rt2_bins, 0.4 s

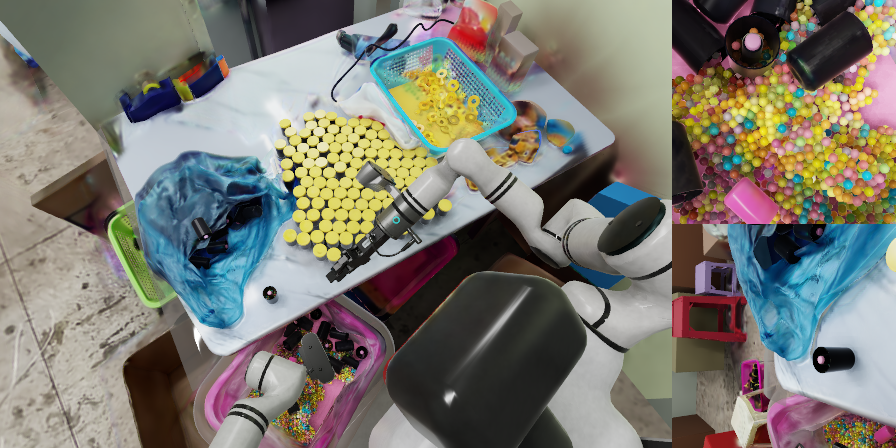R 300 -74 134, 14 81 -58, -10 -57 -82, 26. L 228 152 -113, -2 6 -100, -95 30 4, 3. Camera 127 98 838, 32 -31 -89, -70 -72 0

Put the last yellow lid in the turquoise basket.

0 128 128 128 128 128 128 154 127 128 156 128 128 128 255
